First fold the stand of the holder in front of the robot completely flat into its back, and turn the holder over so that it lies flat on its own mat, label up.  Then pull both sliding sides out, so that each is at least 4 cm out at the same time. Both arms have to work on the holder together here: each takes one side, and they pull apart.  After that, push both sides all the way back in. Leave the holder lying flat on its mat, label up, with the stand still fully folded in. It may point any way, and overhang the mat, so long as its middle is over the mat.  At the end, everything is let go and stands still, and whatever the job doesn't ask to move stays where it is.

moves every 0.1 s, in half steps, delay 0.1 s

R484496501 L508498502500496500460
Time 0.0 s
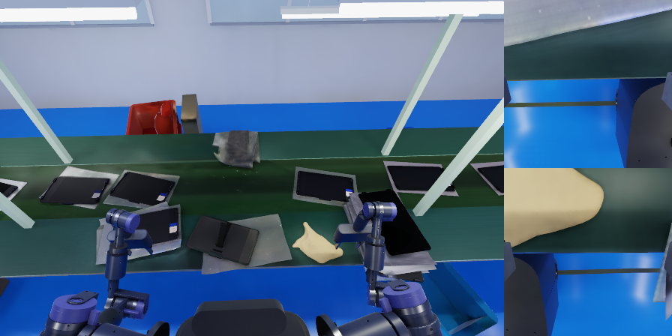C547 R614787393501600502600499504089e623771335 L375786381501600500600499503090e373772325

R462494500500502500500 L518496505502494498460
R426486503500504500500 L532494509504486498477
R398480506498506500500 L544492512506480498494
R378476509498506502500 L559488515506474496500
R368472508500506500500 L569486517508466494500
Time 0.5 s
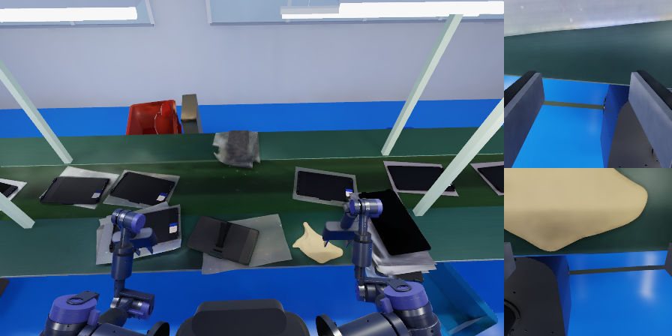C547 R594784394500600501600500498089e609770340 L384785383501600503598498521049e382772326

R362472508500506500500e405478532 L577486519508464494500
R362472508500506502500e403474528 L581488518508464494500
R364472508500506500500 L581486520508462494500
R364472508502508500500 L581486520508462496500
R362476508508504502500 L581486518510464494500
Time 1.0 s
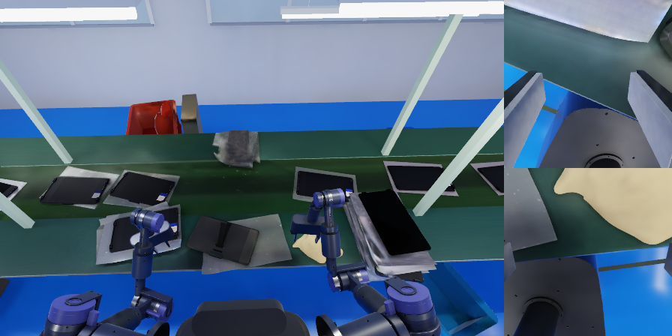C547 R558777397500600500599500490089e584764345 L404782387502599510583493556049e400772326

R362480508512502503500 L581488514510464492500
R362486506518502501500 L580492510513468489500e539502476
R362490506522502501500 L578494505517470487500e524510465
R362492506524500501500 L572498499521474485500
R364492508524500501500 L574502495525476481500
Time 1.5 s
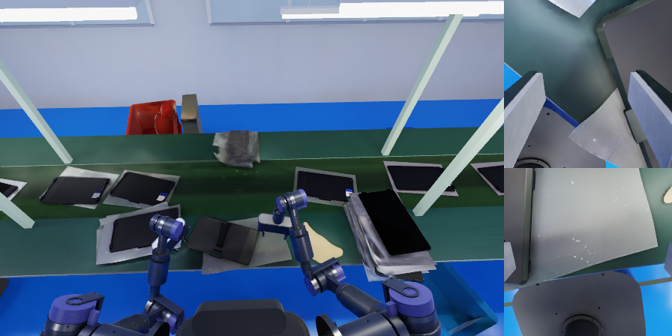C547 R521774400498598518599504487089e562758340 L425781390507597525559476577049e412773316

R364492506524500503500e458480492 L572504491527476479500
R362490506526500503500e466476503 L573506487527478481500e482528409
R364490508526500501500 L571506487525478481500e462526412
R364490508526500501500 L567506489525482481500
R377496511522500501500e456460506 L561504489523484483500
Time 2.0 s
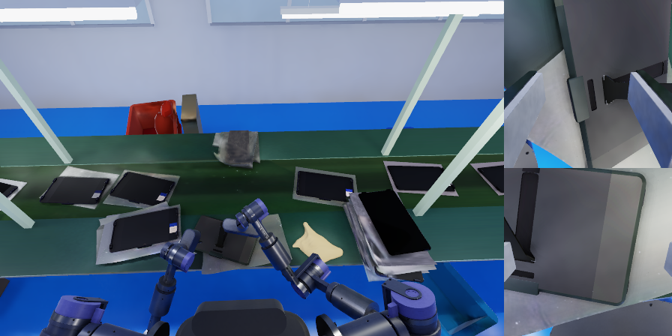C547 R481773403496591541598511486089e548751337 L445783387515584553532445577049e412779292

R391502513518500501500e463456516 L555504488521484485500e465510430
R419508518512498499500 L544502492517488487500e448510464
R441516519506498498500 L532502493512494493500
R465514514 L518500497508496494500
R482508509 L512498499504498496500e459506518
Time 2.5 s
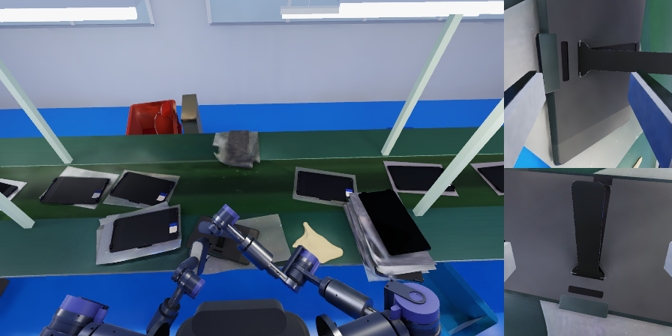C547 R465778408496588547598511487089e541743338 L455784385517576563520435573049e406781280

R492502504 L508496502e463506530
R498496500 L502494504
L502494502
L502494502
L502494502
L502494502
L500496502
hold
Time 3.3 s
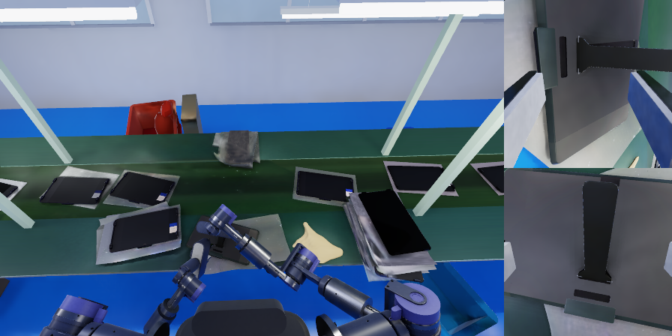C547 R464778408496588548598511487089e541742339 L455784386517575564519434573049e402781282

hold
hold
hold
R502512506500500500464 L502506502508502498500
R503522512500502500464 L504512502514502497500
R507538518500504500483 L504528502526502493500e404502448
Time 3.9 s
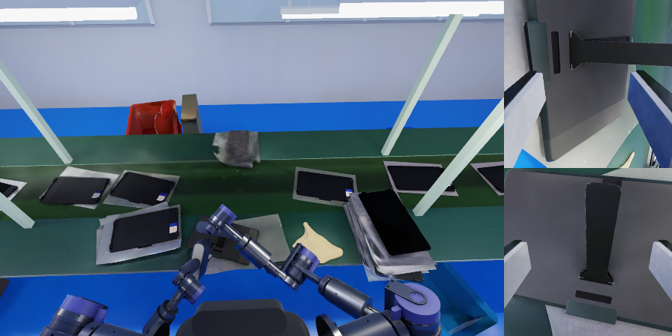C547 R463779409496587548598512487057e541743340 L456785386519571568518429568049e396781277

R509550524 L506538506536502490500e379494425
R507552526e517502519 L504544502538504492500
R505548526500502500500e513498523 L504542502540504492500
R503536522 L502534500528504495500
R501526516 L500524498518504497500
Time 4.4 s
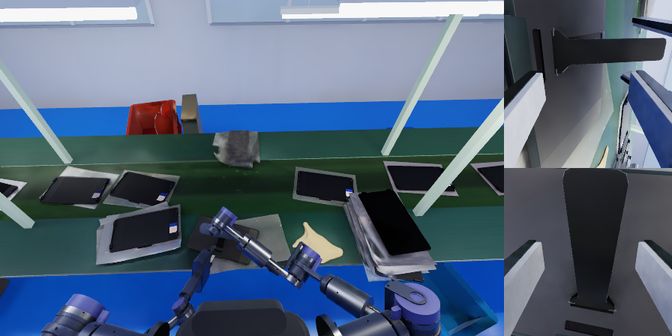C547 R465792415497588548598512485054e544744342 L458794388527540587511409539049e377778260

R500512508 L500510500510500498500
L500504498e511498484
Le510500490
hold
hold
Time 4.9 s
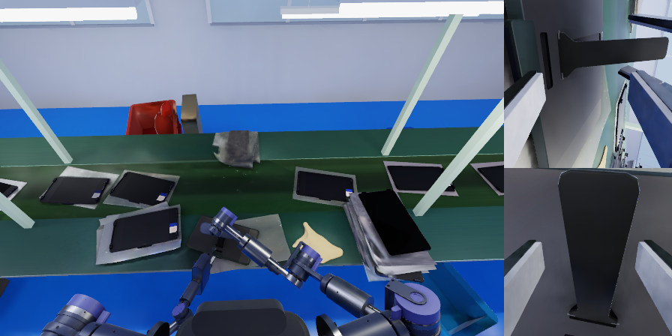C547 R465793416497588548598512485054e544744342 L458795388526538589511407536049e375777257

hold
R500500500500500500463
R500500500500500500463
R500500500500500500482
R500500500500502500488
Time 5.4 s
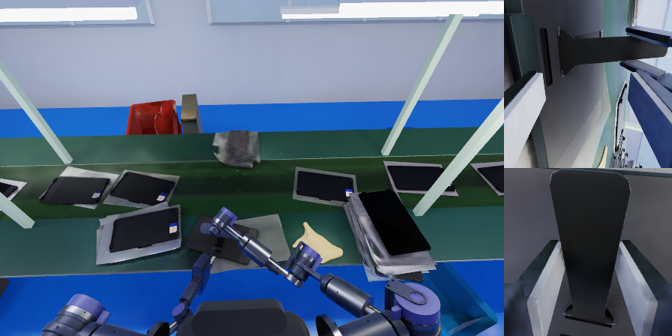C547 R465793416497588548598511486030e544744342 L458795388526538589511407536049e375777257

R500500500500502500488
R500500498500500500488
R502496502494500502490
R502494506490500504490
R503490512484500505490
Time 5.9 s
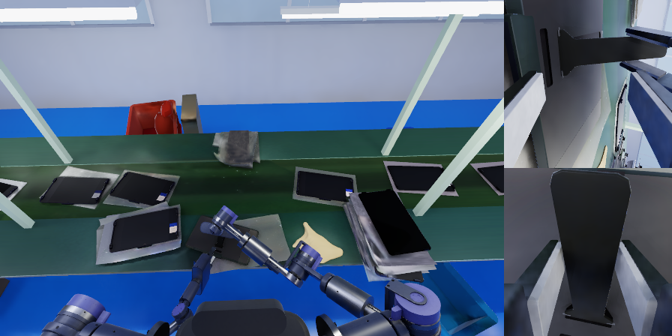C547 R465793417496590543598512485029e544740345 L458795388526538589511408536049e376777256

R505486516478500505490
R505484518476500507490 Le513498487
R505486518476500507490 Le515498485
R505490516484500505490 L505504512
R501490512490500504490 L509508526
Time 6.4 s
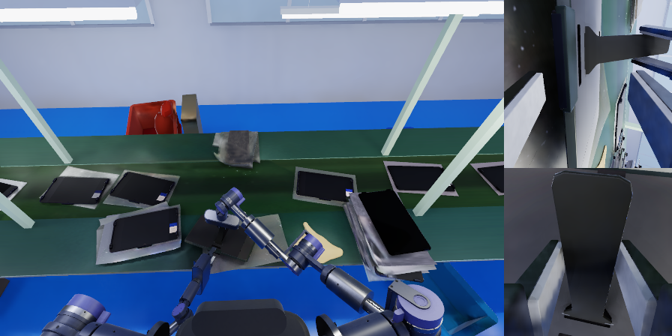C547 R466790421491596526597514481029e543733351 L458796389527538589512408536049e378778257

R500496504494498502490 L510508538
L512510547
L512508539
L511506529
L505502514
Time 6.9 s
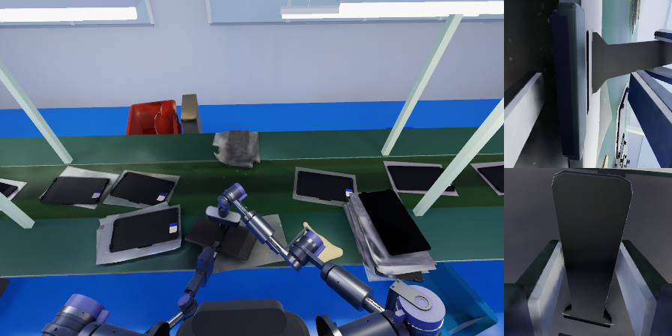C547 R466790421490597523597515481029e543731353 L461799398526538589512408536049e380780264

L502500504
hold
hold
hold
hold
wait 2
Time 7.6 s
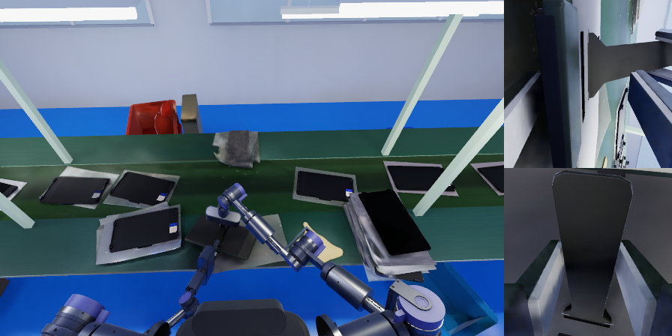C547 R466790421490597523597514482029e543731353 L461798399526538589511407536049e381780265

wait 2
R502498500500500500517 L500500500500500500460
R502496500500500500517 L500500500500500500460
R504476496498502500506 L498498500500500500470
R508458492496502500500 L500498500500500498488
R518456491 L500502500498500500490
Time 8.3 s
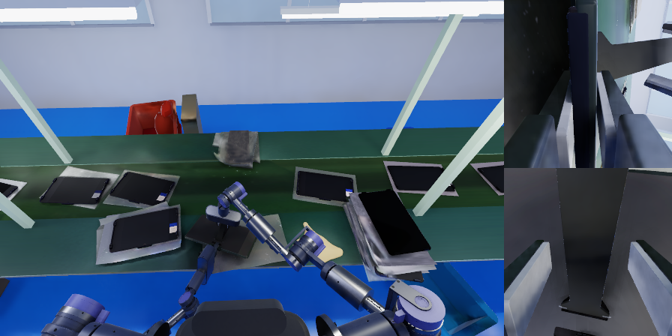C547 R467785420490597522597514481046e544731354 L461797399527537589512407535010e381780265

R529460489498498502500 L500502500498500500490
R530490505498486498500 L500502500500500498491
R531518521500474494500
R522542537500472496500
R514562547500472496500
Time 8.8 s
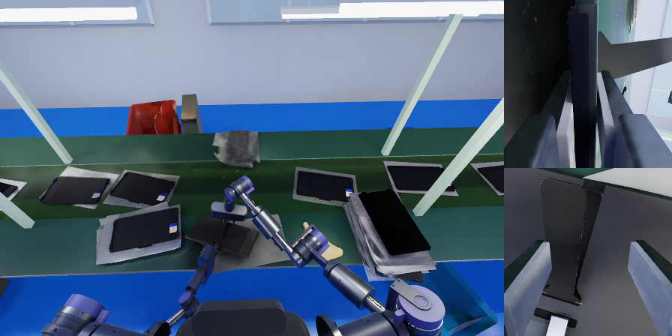C547 R474786425488597519599512501046e548732356 L461797400527537589512407535010e381780265

R510574534500486496500
R507580520
R504560508
R502540500
R500530498
